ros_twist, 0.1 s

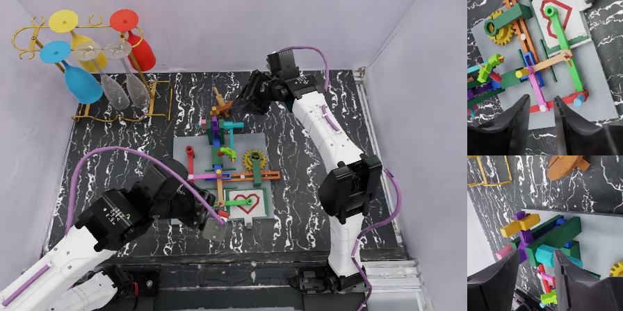R 505 -44 174, 41 57 -71, -18 -72 -67, 36. L 204 56 223, 13 -66 -74, -85 31 -42, 26. Camera 73 -3 839, 37 -2 -93, -2 -100 1

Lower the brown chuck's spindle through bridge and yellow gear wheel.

right_twist: {linear: {x: 0.032, y: -0.008, z: -0.036}, angular: {x: 0.21, y: 0.23, z: -0.59}}
right_gripper: {position: 0.036}
left_twist: {linear: {x: 0.000, y: 0.000, z: 0.000}, angular: {x: 0.00, y: 0.00, z: 0.00}}
left_gripper: {position: 0.027}
